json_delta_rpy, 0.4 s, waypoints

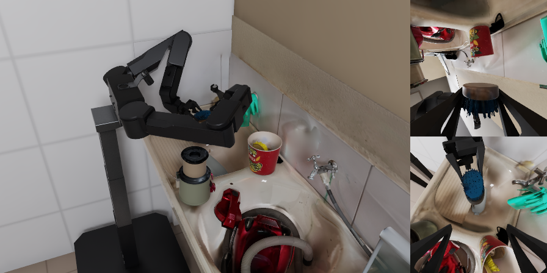R 397 -145 547, -8 55 -83, 91 38 17, 99. L 336 -22 470, 63 -75 -21, 78 61 16, 56. Camera -212 -1445 1393, 31 76 -56, 93 -38 0

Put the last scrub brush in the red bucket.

{"right": {"position": {"x": -32.1, "y": 68.3, "z": -53.3}, "rotation": {"roll": 5.3, "pitch": 2.8, "yaw": 12.2}, "grip": 1.00}, "left": {"position": {"x": -2.5, "y": -1.4, "z": -0.5}, "rotation": {"roll": 0.1, "pitch": 0.1, "yaw": -0.4}, "grip": 0.15}}
